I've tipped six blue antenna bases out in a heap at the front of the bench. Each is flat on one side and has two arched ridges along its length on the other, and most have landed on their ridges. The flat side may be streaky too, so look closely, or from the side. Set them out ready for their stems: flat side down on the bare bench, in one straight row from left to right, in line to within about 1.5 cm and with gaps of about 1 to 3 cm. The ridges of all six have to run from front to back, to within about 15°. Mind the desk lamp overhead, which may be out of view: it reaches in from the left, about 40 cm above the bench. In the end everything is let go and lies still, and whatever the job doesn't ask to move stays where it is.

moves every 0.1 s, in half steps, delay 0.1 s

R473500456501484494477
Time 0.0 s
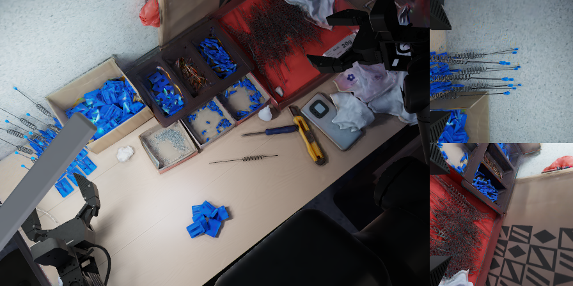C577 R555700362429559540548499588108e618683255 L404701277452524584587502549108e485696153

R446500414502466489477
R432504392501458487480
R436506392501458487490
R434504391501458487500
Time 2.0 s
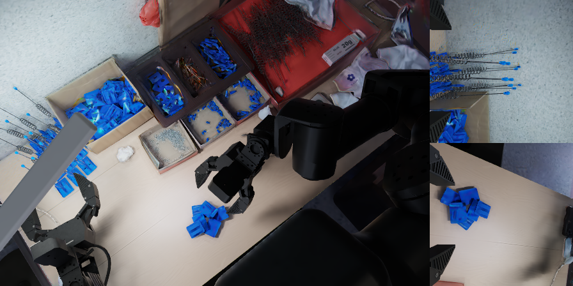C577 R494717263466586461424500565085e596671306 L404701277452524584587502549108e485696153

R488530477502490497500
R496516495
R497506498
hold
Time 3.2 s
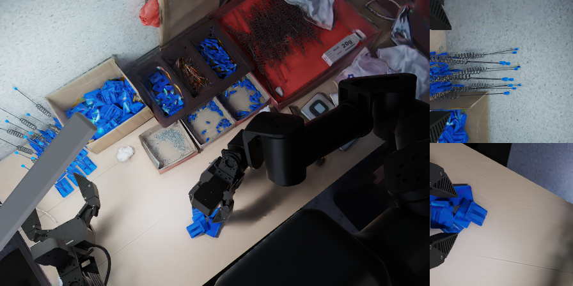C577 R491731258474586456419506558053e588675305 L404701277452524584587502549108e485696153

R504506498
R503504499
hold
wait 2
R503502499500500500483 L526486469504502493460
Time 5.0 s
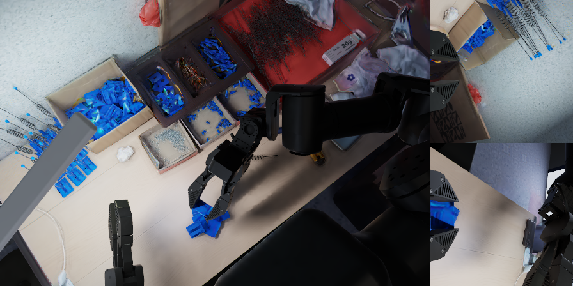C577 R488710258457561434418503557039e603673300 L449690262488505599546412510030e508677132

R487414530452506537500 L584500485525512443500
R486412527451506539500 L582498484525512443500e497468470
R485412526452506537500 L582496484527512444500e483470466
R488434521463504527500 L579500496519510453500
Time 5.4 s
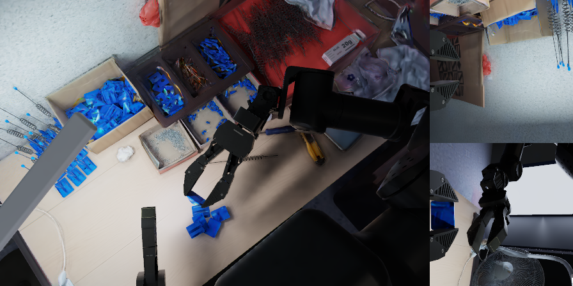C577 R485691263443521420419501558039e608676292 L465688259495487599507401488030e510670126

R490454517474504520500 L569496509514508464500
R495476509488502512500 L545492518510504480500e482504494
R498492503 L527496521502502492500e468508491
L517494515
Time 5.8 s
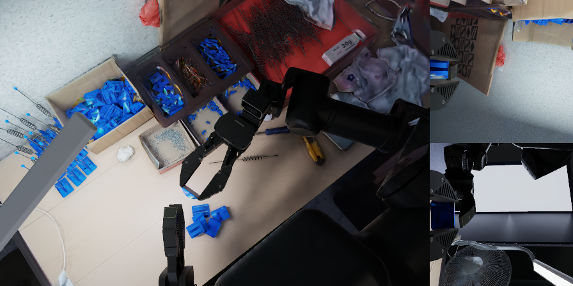C577 R484683266441502420420500559039e606681287 L476687261495480598485403480030e509669124

L507496504
hold
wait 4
L509496508501496503500
L517494515502492504500
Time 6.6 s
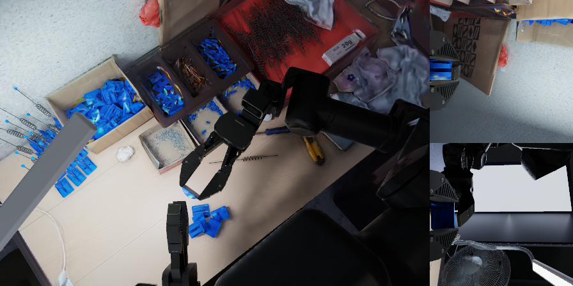C577 R484683266441502420420500559039e606681287 L478687262496480598485403479030e507669124

L519492516502492501500e496506502
L515498514e473510495
L516498512
L508498510
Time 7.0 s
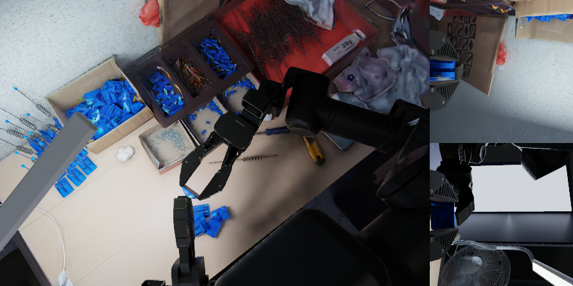C577 R484683266441502420420500559039e606681287 L481686265492479597488403478030e506670125

L502500504e479508497
Le479506497
L503502502
hold
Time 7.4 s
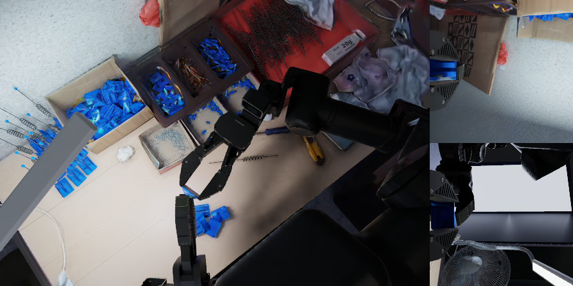C577 R484683266441502420420500559039e606681287 L481685265492479597488403478030e504671124

hold
L500502500500500500482
L500500500500500500482
L500500500500500500486
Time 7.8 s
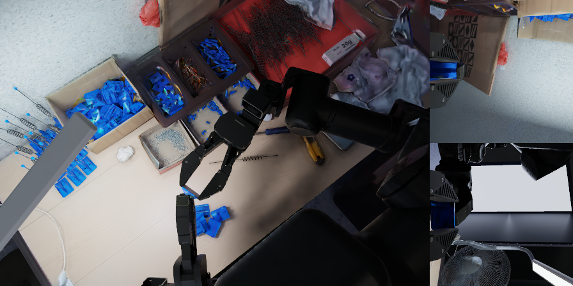C577 R484683266441502420420500559039e606681287 L482686265492479597488403478024e504671124

L500500500502500501491
L500500500502500501491
L500498500500500500491
hold
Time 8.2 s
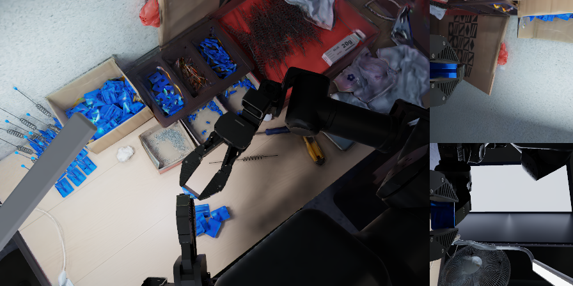C577 R484683266441502420420500559039e606681287 L482686266492479597488403478022e504671125

hold
hold
hold
R502500501498500499514
R501500503498500499513
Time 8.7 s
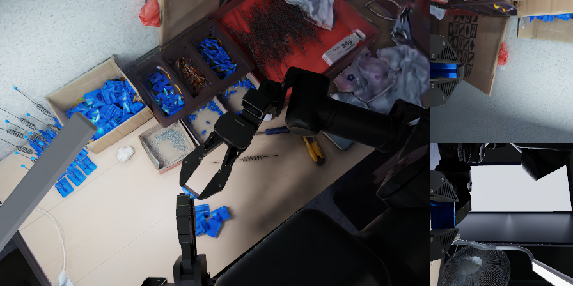C577 R484682266441502420420500559040e606681287 L481686266492479597488403478022e503671124

R510504511502502497510 L492506493497500501490e468500488
R518506517505504496500 L485512486495500504490e456496481
R526536504516514481500 L470524480482504519490
R532566489526522469500 L453536477467506532490
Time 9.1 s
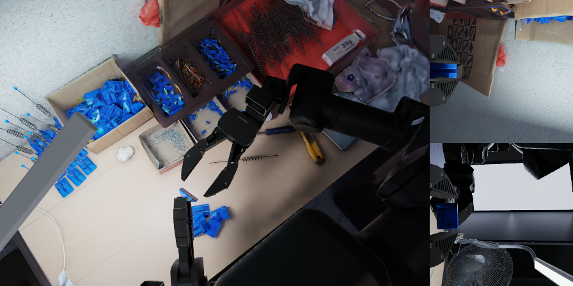C577 R486684268438506422422501562051e609678287 L479688264493483598491402482022e497670122

R543588467532526458500 L438544475457506542490
R544598461535530453500 L435546476452508546490
R546600453535528453500 L434544475454508547490
R548598451535528453500 L435544476454508547490e443470482
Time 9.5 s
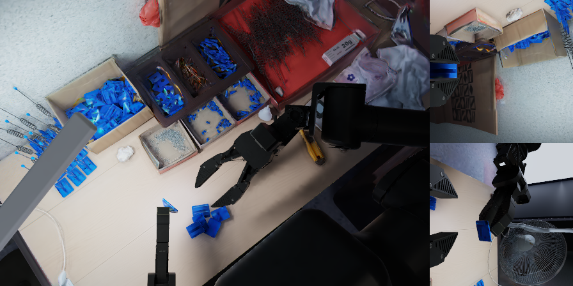C577 R492703265430544444439504579051e623667287 L468698259499514599519403514022e484663115

R542592453532526458500 L434546477452508546490
R534584450526520464500 L433542479454508547490
R516558465514512480500 L434544477452508549490
R503530472504504493500 L434542477452508549490
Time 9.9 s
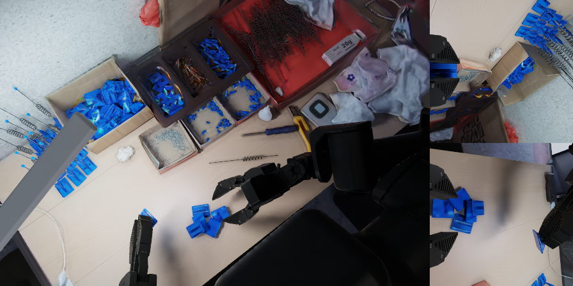C577 R500723259439573470456500590051e623669284 L455709253494548588550426544022e471659113

R503518490 L433540479454508547490
R501506494 L434540482454508547490
L433540483454510547490
L435540484455510545490
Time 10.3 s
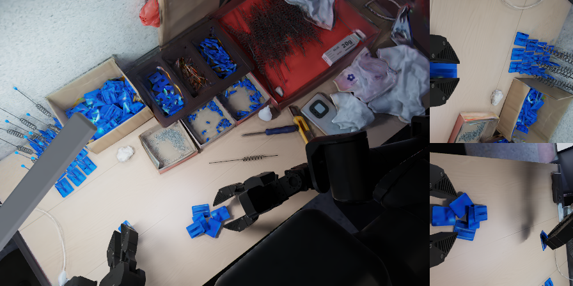C577 R500726257440575472457500590051e622671283 L441719248478572566572467561022e455659118

L447544487465506535490
L463546492475506527490
L481544496486504512490
Re498494511 L495536501
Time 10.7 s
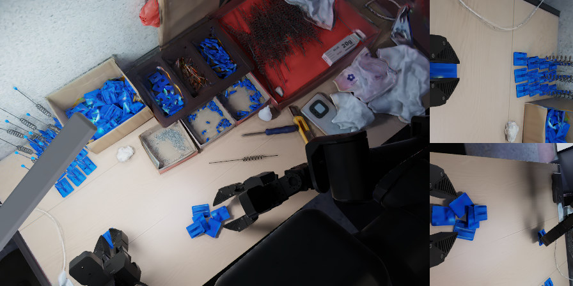C577 R500726257440575472457500590051e622671283 L432728245463578550579499561022e443662127

Re498494511 L498526499
L499516497
L496506500
L496502500
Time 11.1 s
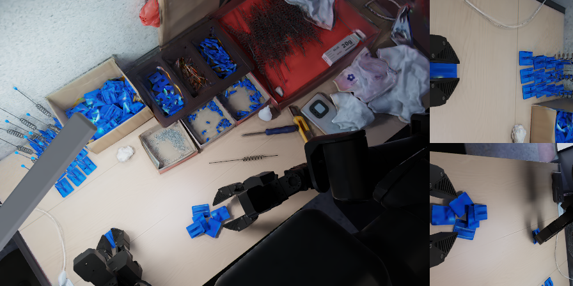C577 R500726257440575472457500590051e621671284 L431733245463579549580500561022e443664128

Le506508501
Le506508501
hold
hold
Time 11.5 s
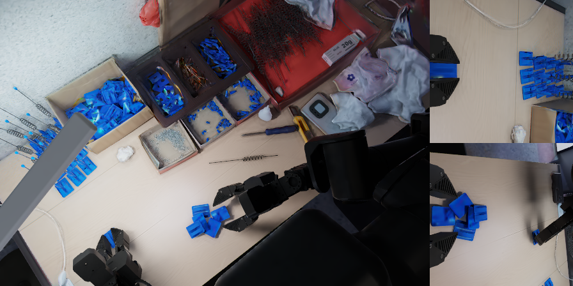C577 R500726256440575472457500590051e621671284 L431733245463579549579500561022e443664127

hold
R496516500500504500491 L500500500499500502514
R491530499499508502491 L500498500499500502509
R495532497497504501492 L502488501500500500507
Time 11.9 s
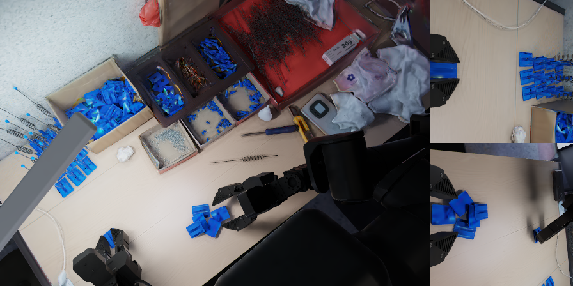C577 R499728257439574473459499591047e621671284 L431733245462579549579501561026e443664128

R502528497 L502480501
R503518499 L500472500
R504512498 L500468500
R502506497 L500472500
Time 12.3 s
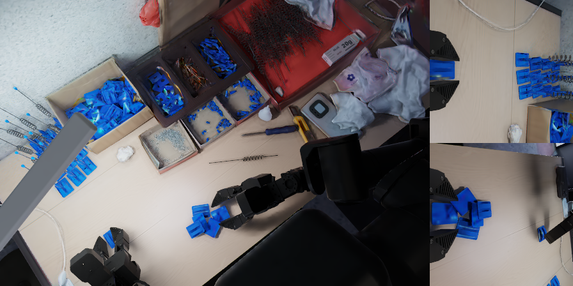C577 R499732257438574473460500592042e622672283 L431729245462579549579500561029e442663127

L500480500
L501492498
L502496501
hold
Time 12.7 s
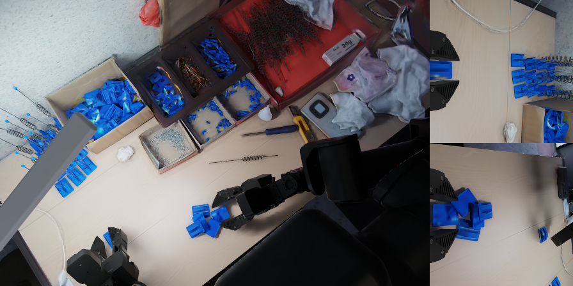C577 R499732257438574473460500592042e622672283 L431726245462579549579500561029e441662127

hold
hold
hold
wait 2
R500500500500500500483 L535468516516512489500
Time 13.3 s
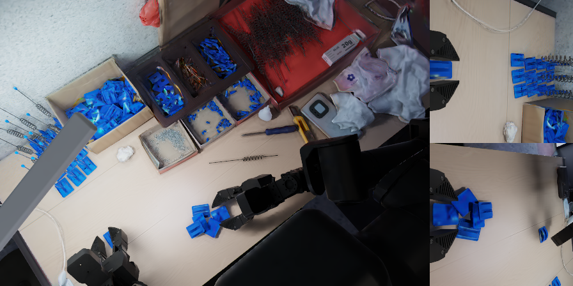C577 R499733257438574473460500592042e622672283 L431725245462579549579500561029e442661127

R500500500500500500483 L568434531530524476500
R500500500500500500487 L577420532534528474500
R500500500500500500495 L574420532536528475500
R502500501 L566424530537528473500
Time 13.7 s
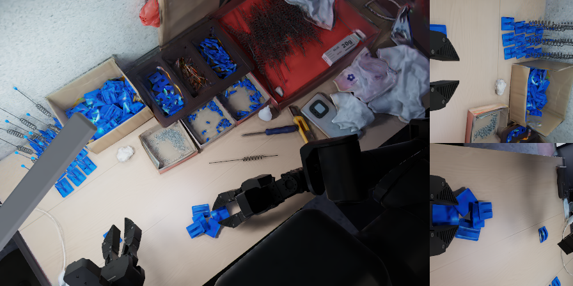C577 R499732257438574473460500592030e622672283 L446712252486570570587475543029e445655121

R501500503 L561430527537528473500
R504498509501500498506 L542442520537528473500
R506496517 L531454514538528471500
R507490523 L521462512535528472500
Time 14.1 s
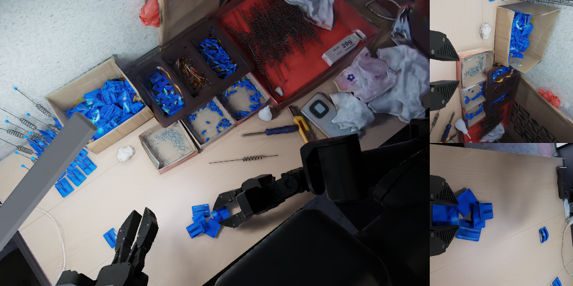C577 R500732257439574473460501592030e622671283 L459697258517546587585448511029e450653117

R506484525 L523462512536530470500
R504470521505494508500 L522460513538530471500
R500460519509488512500 L524464514538530471500
R497460512517474522500 L526462515539530470500
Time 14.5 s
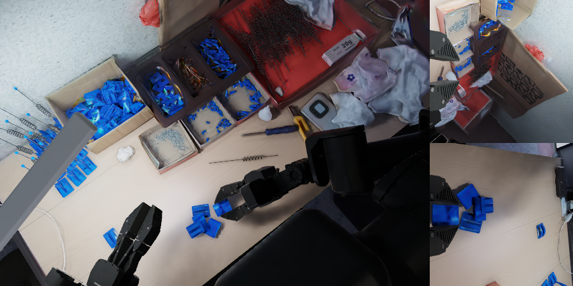C577 R501728261438573472457498590030e624666286 L466687260545514588570433475029e447658122

R489462510525464531500 L526462515539530470500e489574558
R495472509530460532500 L530472520530524476500
R495472504530458532500 L535484523522518483500
R493470503531456535500 L534494518512510491500
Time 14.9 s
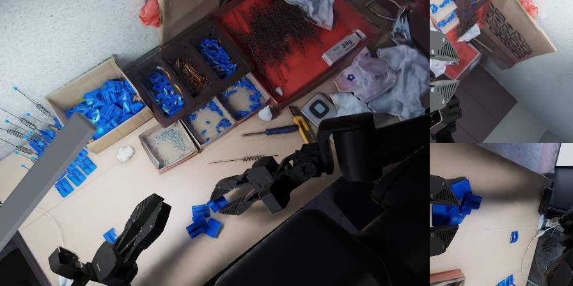C577 R498719263429563468440470574030e627655294 L472680263561483577548431446030e445670132

R490470508530456536500 L526504515
R490470513531456535500 L512504507
R486468515532458536500
R483464513531458537500
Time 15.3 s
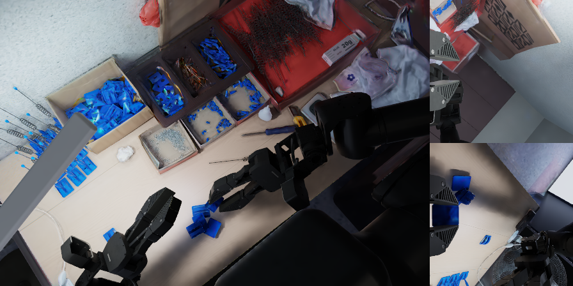C577 R496713263427552456432440542030e625652298 L477680265563479575545432442030e446675135

R483464513529458538500
R480462514530458539500
R479462516530458539500
R480460514530458539500
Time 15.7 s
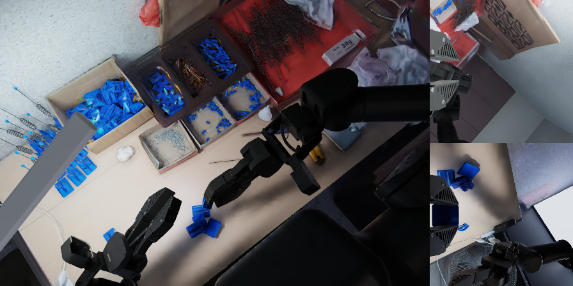C577 R494706263430543443444418506030e618659300 L477680265563479575545432442030e446675135

R479460516530458539500
R478458513530458539500
R477458512530458539500
R478456510530458539500
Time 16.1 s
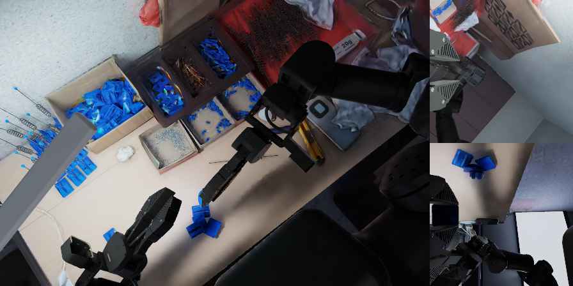C577 R492699264439539431471408473030e604667305 L477680265563479575545432442030e446676135

R478454513530458539500
R478452513529458541500
R477452512529458541500
R477450512529458541500e446452547
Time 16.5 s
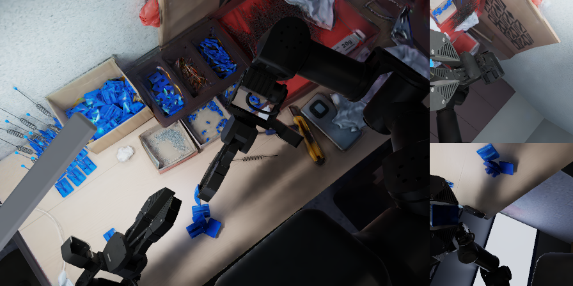C577 R489693265452540422507413451030e585671309 L477680265563479575545432442030e446676135

R487454511535454542500e462436552
R491464507531460535500e477436547
R495470504526466527500e487436541
R501486503514484511500
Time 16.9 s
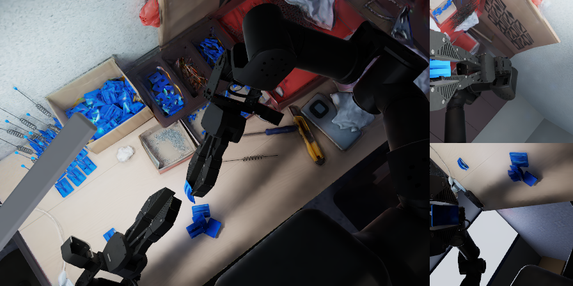C577 R486685267462543418540428443030e579663317 L477680265563479575545432442030e446676135

R503498502503496502500
hold
hold
hold
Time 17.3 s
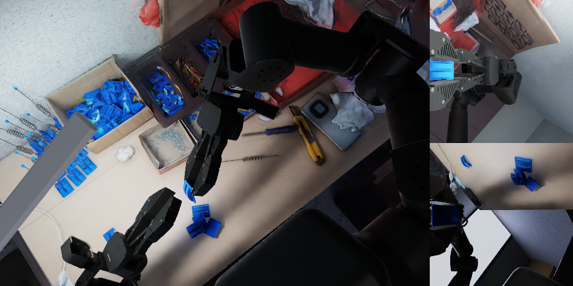C577 R486684267464545418545431443030e578659319 L477680265563479575545432442030e447676135

hold
L510504503502494497500
L518508509504488493500
L524508507502492492500
L522504506
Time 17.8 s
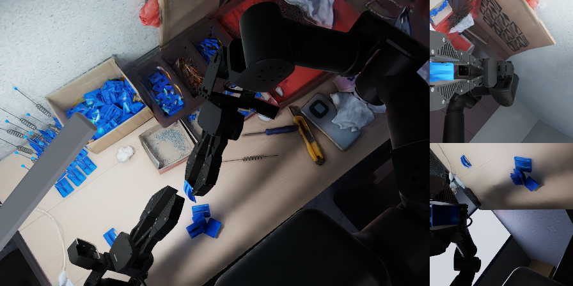C577 R486684267464545418545431443030e578658319 L479681266559476577546432444030e450678135

L513502505
L510500503
L505500503
hold
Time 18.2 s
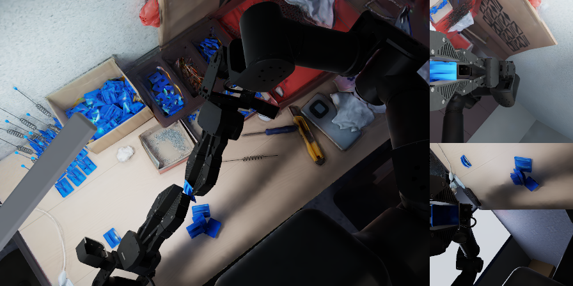C577 R486684267464545418545432443030e578658319 L481682267558475578546431444030e453679135

hold
hold
hold
L500500500500498500482
L500500500500498500482
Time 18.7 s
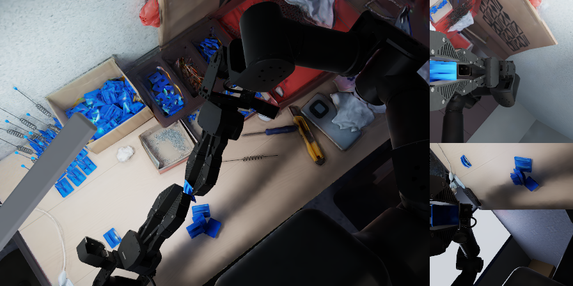C577 R486684267464545418545432443030e578658319 L481682267558475578546431444028e453680136

L501500498500500500486
L500500500500500500491
L500500500500500500491
L500500500500500500491
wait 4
R502500501500500500522
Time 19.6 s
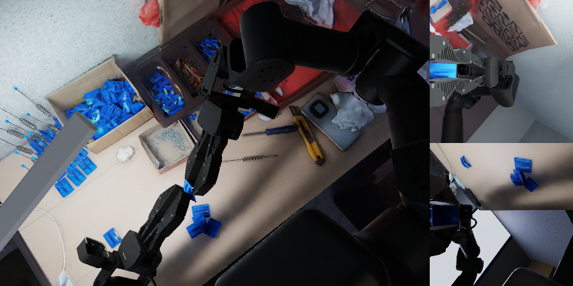C577 R486685267464545418545432442030e578658319 L481681267558475578546431444022e453680135

R502500501500500500522
R510506506504500498517 L491500495499498502490
R521512512505502496507e530466513 L482502491496496502490
R522528502515510483500e517468515 L468518488484488511490
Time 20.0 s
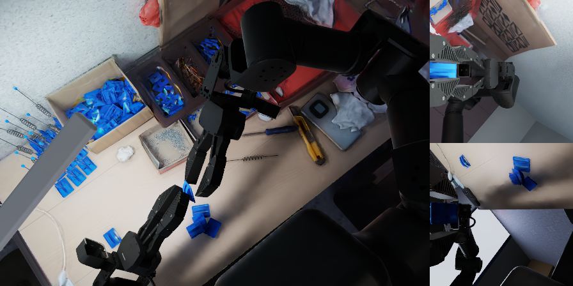C577 R487684267465545418545431443050e579658320 L480682267557476579547431445022e453678134

R520546493526516471500 L458534484474480520490
R516548477530518465500 L456546481464476525490
R507552472535522460500 L454554480458472528490
R509564468541526450500e455410536 L455554478458470531490
